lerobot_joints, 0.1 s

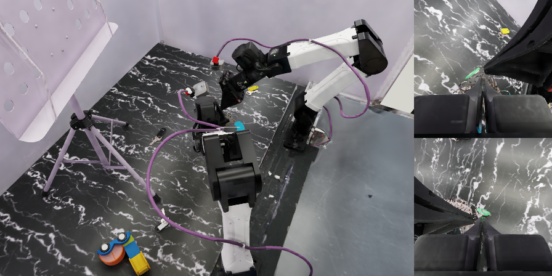R joints 17 61 36 -16 -9 12, 276 -190 114, 66 34 -67, 25 -94 -24, 2. L joints -53 113 64 28 19 -26, 271 -163 102, 28 -90 -34, -74 -43 51, 2. Camera -4 472 844, 28 -55 -79, -89 -45 0
{"right_j1.pos": 16.7, "right_j2.pos": 61.3, "right_j3.pos": 35.8, "right_j4.pos": -16.5, "right_j5.pos": -8.8, "right_j6.pos": 12.0, "right_grip.pos": 2, "left_j1.pos": -52.9, "left_j2.pos": 113.5, "left_j3.pos": 64.5, "left_j4.pos": 28.1, "left_j5.pos": 18.5, "left_j6.pos": -26.0, "left_grip.pos": 2}

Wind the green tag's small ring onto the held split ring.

{"right_j1.pos": 15.8, "right_j2.pos": 61.9, "right_j3.pos": 37.2, "right_j4.pos": -19.1, "right_j5.pos": -10.9, "right_j6.pos": 10.3, "right_grip.pos": 0, "left_j1.pos": -53.5, "left_j2.pos": 113.0, "left_j3.pos": 64.9, "left_j4.pos": 27.2, "left_j5.pos": 15.6, "left_j6.pos": -21.2, "left_grip.pos": 0}
